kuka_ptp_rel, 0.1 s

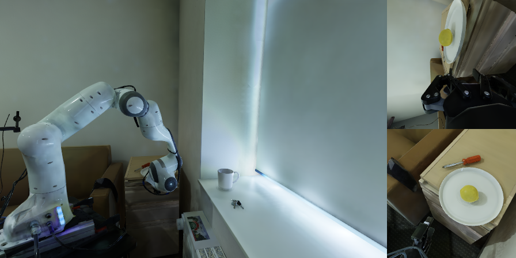R joints -26 51 12 -115 88 119 98, 566 90 54, 37 87 -32, -5 -33 -94, 66. Camera -214 -848 562, 79 60 -13, 61 -79 0

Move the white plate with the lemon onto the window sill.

PTP_REL {A1 -1.53, A2 2.78, A3 1.05, A4 1.74, A5 2.64, A6 -2.14, A7 -1.20}
